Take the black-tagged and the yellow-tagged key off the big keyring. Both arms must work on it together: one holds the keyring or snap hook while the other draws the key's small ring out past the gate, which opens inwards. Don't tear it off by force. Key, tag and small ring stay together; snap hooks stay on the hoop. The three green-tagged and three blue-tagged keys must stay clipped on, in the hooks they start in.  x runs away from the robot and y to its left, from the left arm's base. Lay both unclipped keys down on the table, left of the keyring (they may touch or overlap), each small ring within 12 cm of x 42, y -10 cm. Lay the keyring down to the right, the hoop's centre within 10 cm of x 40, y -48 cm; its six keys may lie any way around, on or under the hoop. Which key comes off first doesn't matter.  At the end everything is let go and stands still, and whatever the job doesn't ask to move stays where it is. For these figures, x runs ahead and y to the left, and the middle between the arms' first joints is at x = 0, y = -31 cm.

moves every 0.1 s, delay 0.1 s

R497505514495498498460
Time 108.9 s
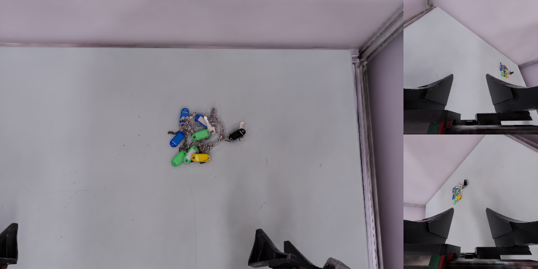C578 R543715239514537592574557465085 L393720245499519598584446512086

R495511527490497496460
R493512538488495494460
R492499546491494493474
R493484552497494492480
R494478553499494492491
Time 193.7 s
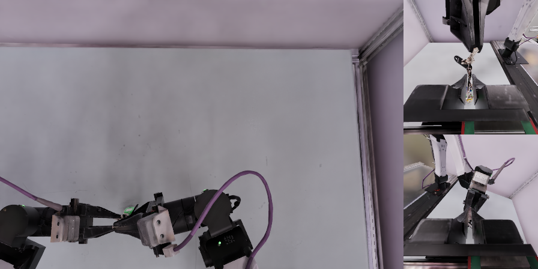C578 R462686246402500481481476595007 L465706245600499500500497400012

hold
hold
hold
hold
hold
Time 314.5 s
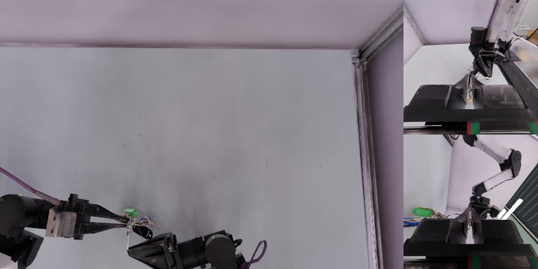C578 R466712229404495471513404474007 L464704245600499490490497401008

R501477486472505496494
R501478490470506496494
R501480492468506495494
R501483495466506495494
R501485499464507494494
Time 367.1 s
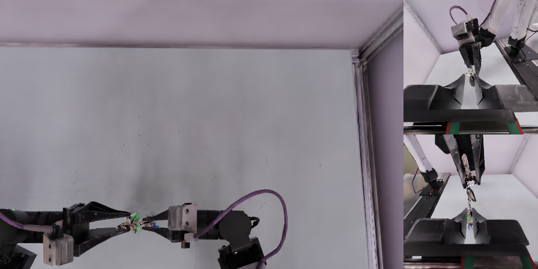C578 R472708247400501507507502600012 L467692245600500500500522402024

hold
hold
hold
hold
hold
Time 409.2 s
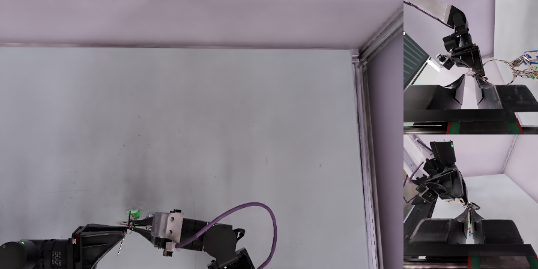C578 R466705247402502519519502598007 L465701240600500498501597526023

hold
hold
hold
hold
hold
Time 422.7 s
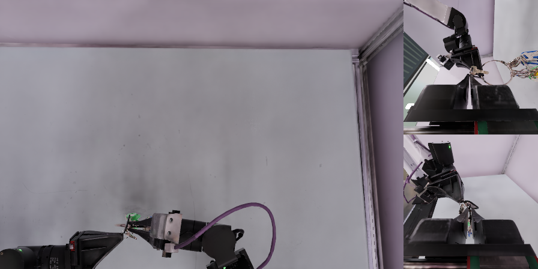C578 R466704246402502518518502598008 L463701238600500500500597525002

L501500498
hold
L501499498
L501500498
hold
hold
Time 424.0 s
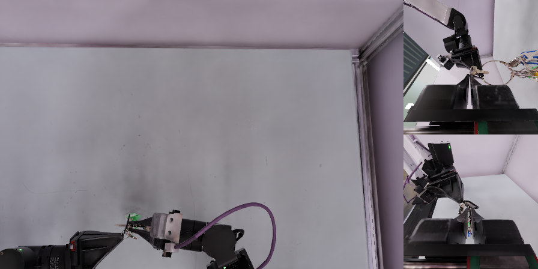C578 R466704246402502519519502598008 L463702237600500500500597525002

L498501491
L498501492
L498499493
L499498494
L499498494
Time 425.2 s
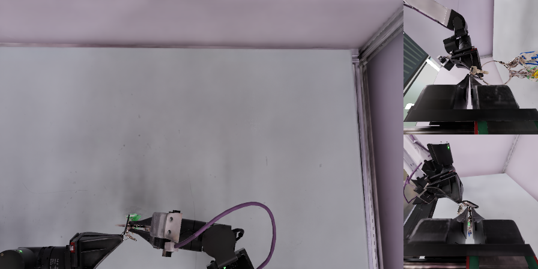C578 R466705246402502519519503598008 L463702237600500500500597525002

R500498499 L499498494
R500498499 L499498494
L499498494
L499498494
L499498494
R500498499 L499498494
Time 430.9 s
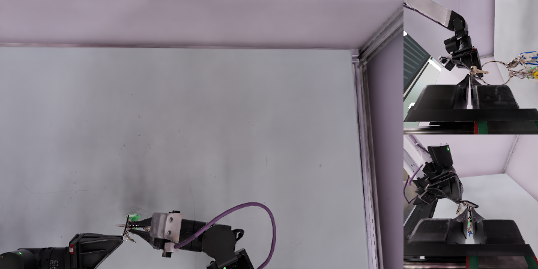C578 R466705246402502518519503598008 L463702236600499500501596527002

L500507499
L500507499
L500507499
L500507499
L500507499
L500507499
L501508500
L502509502
L502510503
L502511504
R499498500 L502510505
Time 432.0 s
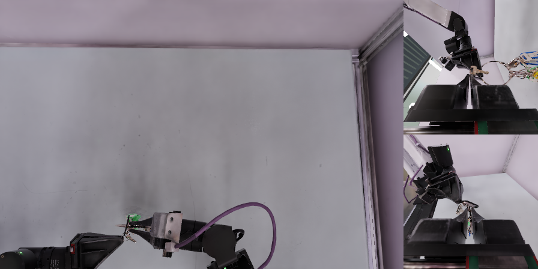C578 R466705246402503519519504598008 L463703236600498499502596528002

R499497500 L502510506497499501499
R499497501 L502509506497499502499
R499497500 L501509506497498502499
R499497500 L501509506496498502499
R499498500 L501509506496498502499
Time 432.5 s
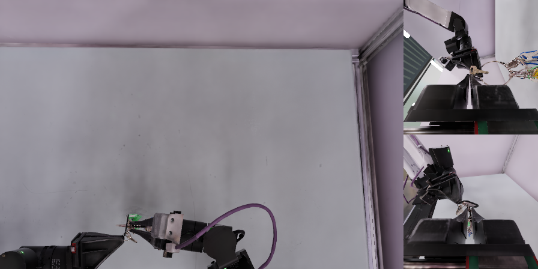C578 R466705246402502519519503598008 L464703236600498498503596529001

L501510506495498502499
L501510506495498503499
L501510506495498503499
L501511506495498503499
L501511506495498503499
L501511506495498503499
L501511506494498503499
L501511506494498503499
L501511506494498503499
L501511506495498503499
L501511506495498503499
L501511506494498503499
L501511506494498503499
L501511506494498503499
L501511506494498503499
L501511506494498503499
L501511506495498503499
L501511506495498503499
L501511506494498503499
L501511506494498503499
L502511507494498503499
L502511509494498503499
L502511510494498503499
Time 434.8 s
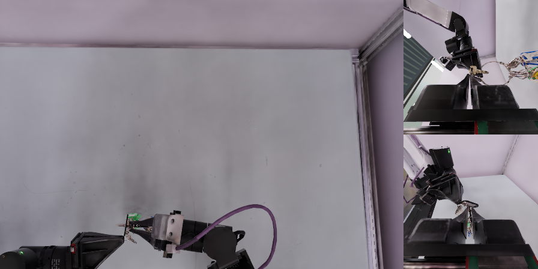C578 R466704246402501519519502598009 L464703236600497498503595531001

L502511512494498503499
L503511513494498503499
R498500499 L503511513495498503499
R498500498 L502510513495498503499
R497500498 L501510512495498503499
R498500498 L501510511495497503499
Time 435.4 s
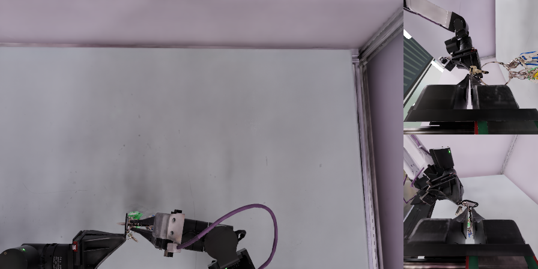C578 R467705247402501520520502598009 L464703237600497497503595530001

R498500498 L500510511495497503499
R498500498 L500510511495497503499
R498500498 L500509512495497502499
R498500498 L500509511495497502499
R498499497 L499509510495496502499
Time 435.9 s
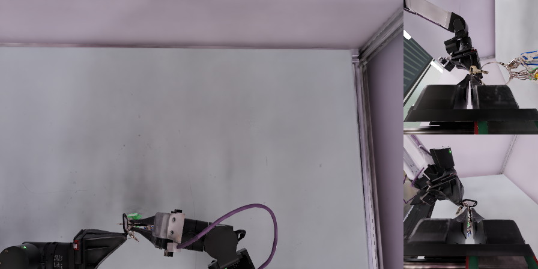C578 R467705247402501520520502598009 L465704238600498496503595530001

R498498496 L499506507496496502499
R498498496 L498504506497497501499
R498497496 L498504506497497501499
R498497496 L498503505498497501499
R498497496 L498503505498497501499
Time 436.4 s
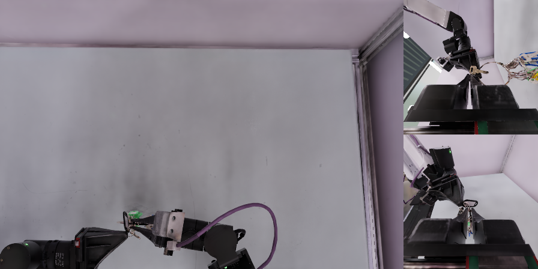C578 R467705248402502521521503598008 L465704238600499496502596528001

R498496496 L498502505498497501499
R498496497 L498502505498497501499
R499496497 L499502504499497500499
R499496498 L499501504
R499496498 L499501504
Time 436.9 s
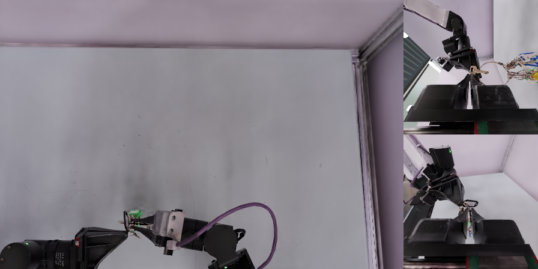C578 R467706248402502521521503598008 L465705238600499496502596528001

R499496498 L499501504
R499496498 L499501504
R499496498 L499501503
R499496497 L499501503
R500496498 L499501502
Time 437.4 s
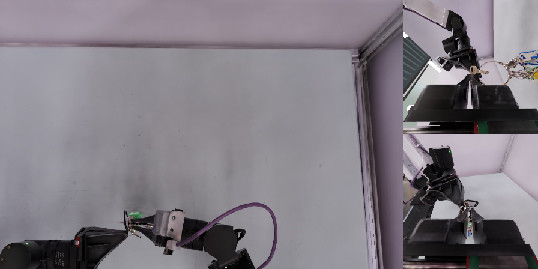C578 R467706248402502522522503598008 L465705239600499497502596528001

R500496498 L499501502
R500497498 L499501501
R499497497 L499502501
R499498498 L499502501
R499498498 L499503501
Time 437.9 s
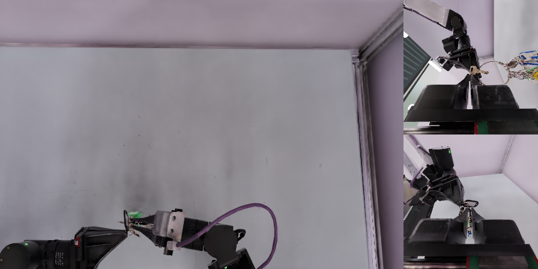C578 R467705248402502522522502598008 L465704239600499498502596528001

R500499498 L500503501
R500499498 L500503500
L500503500
R500499498 L500503500
L500503501
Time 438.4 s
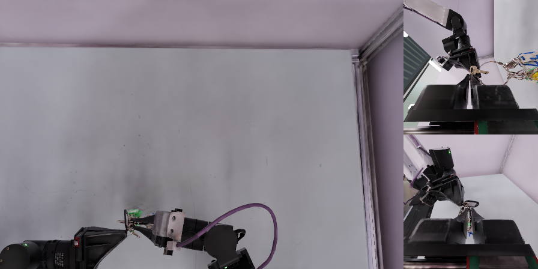C578 R467705248402501521521502598008 L465704239600498498502596528001

L500503501
L500502501
L500502500
hold
hold
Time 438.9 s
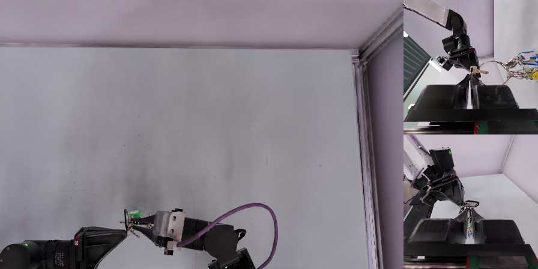C578 R467705248402501521521502598008 L465705239600498498502596528001

hold
hold
hold
hold
hold
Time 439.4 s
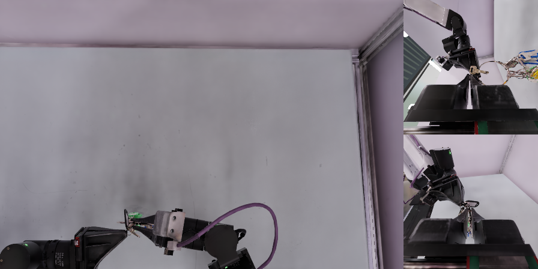C578 R467705248402501521521502598008 L465705239600498498502596528001

hold
hold
hold
hold
hold
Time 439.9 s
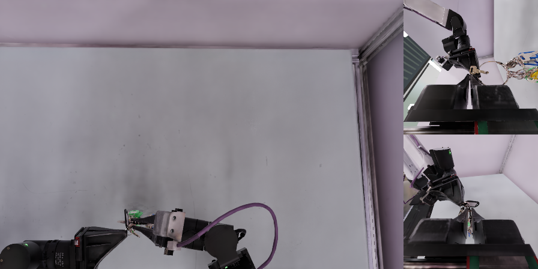C578 R467705248402502521521502598008 L465705239600499498502596528001

hold
hold
hold
hold
hold
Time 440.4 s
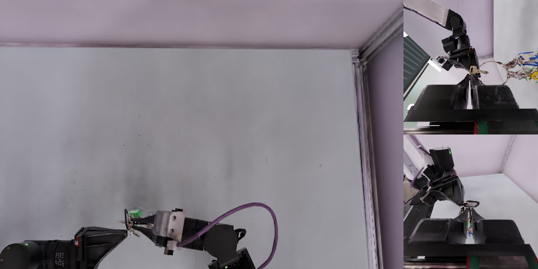C578 R467705248402502521521503598008 L465705239600499498502596528001

hold
hold
hold
hold
hold
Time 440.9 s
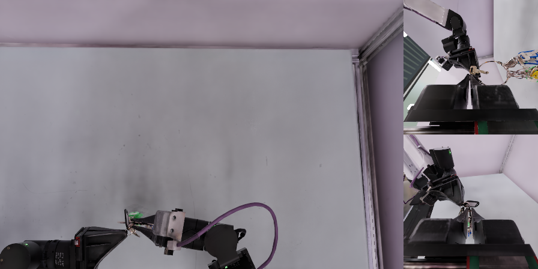C578 R467705248402502521521503598008 L465705239600499498502596528001

hold
hold
hold
hold
hold
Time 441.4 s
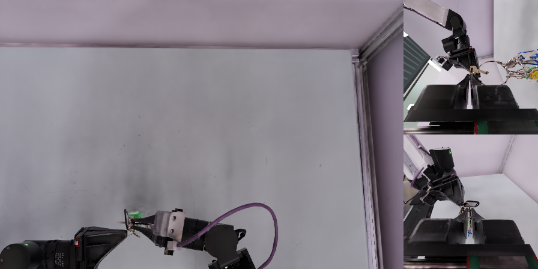C578 R467705248402502521521502598008 L465705239600499498502596528001

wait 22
L500503500
L500504500
L500506500
L500508499
L499508497
L499508494
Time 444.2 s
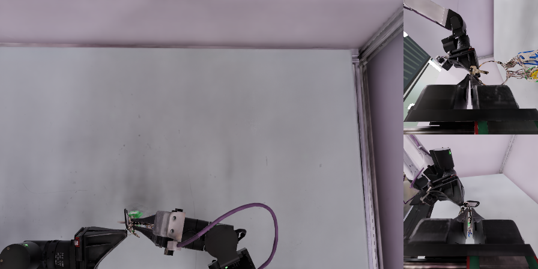C578 R467705248402502521521502598008 L464705239600498498502596528001

L498508492
L498507490
R500503500 L499500491
R502517503492502496500 L500479492510502495499
R503532506487503494500 L500465493516502493499
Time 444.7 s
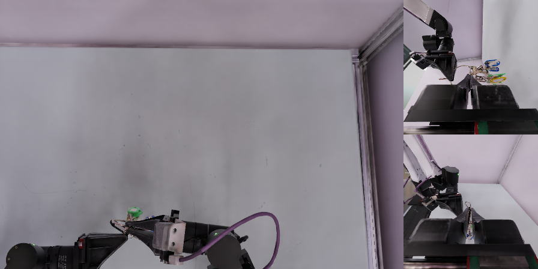C578 R466696246402494517517491598008 L463717236600506500494599511001

R503535506486503493500 L500461493518502492499
R503533506486503494500 L501458494520502491499
R503528504488503494500 L502455496522502490499
R502519502492502496500 L503456498522502490499
R502512500495502497500 L503456498522502490499
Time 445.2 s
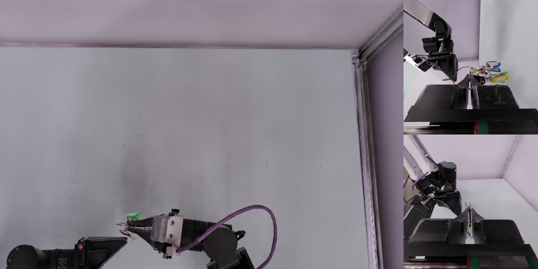C578 R466702247402499518518499598008 L462718234600509500492599507001

R502507500497501499500 L503455499522503490499
R501505499 L503455499522503490499
R501503499 L502457499521503490499
R501503499 L502460499520503491499
R501502499 L502466500517502492499
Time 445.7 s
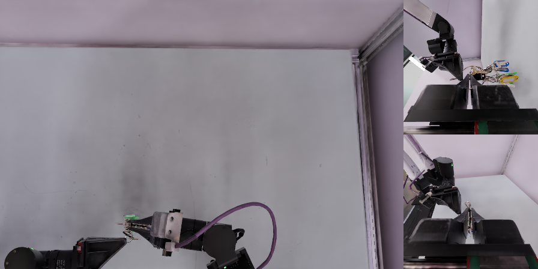C578 R466704247402501519519502598008 L462716234600507500493599510001

L502472501514502493499
L502477502511501494499
R500498500 L501484501508500496499
R500498500 L500491501505500497499
L500497501
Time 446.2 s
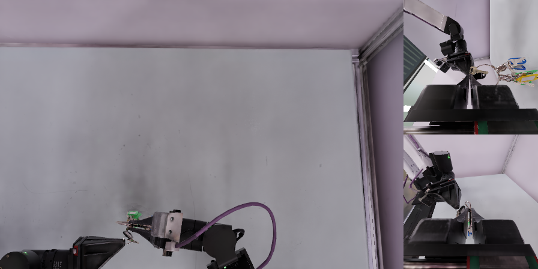C578 R466705247402502519519503598008 L463708234600501498500597524001

hold
L500503501
L500505501
L500506502497499501499
L500506501497499501499
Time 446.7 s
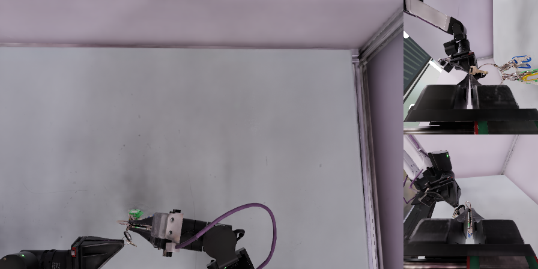C578 R466704247402501519519502598008 L463706234600499498502596528001

L500506501497499501499
L500504501
L500503501
L500503501
L500503500
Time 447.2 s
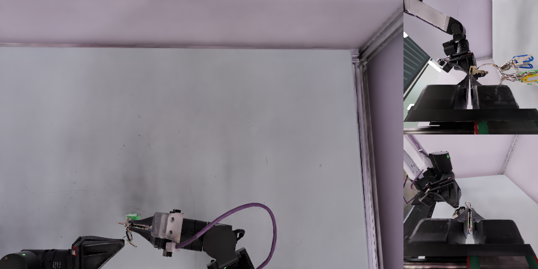C578 R466704247402501519519502598008 L463707234600499498502596527001

L500503500
L500502500
L500502500
L500502500
L500502500
